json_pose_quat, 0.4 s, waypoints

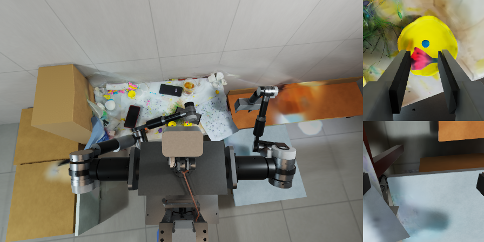R 388 -413 75, -1 -1 -100, 2 -100 1, 82. L 323 -41 59, 0 -1 -100, -34 -94 0, 20. Camera -40 8 1227, 30 -1 -95, -1 -100 0
{"right": {"position": [0.388, -0.413, 0.075], "rotation": [0.003, 1.000, 0.011, -0.005], "gripper": 0.082}, "left": {"position": [0.323, -0.041, 0.059], "rotation": [0.003, 0.985, -0.174, 0.001], "gripper": 0.020}}

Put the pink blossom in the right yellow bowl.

{"left": {"position": [0.317, -0.045, 0.053], "rotation": [0.001, 0.985, -0.172, 0.000], "gripper": 0.017}}
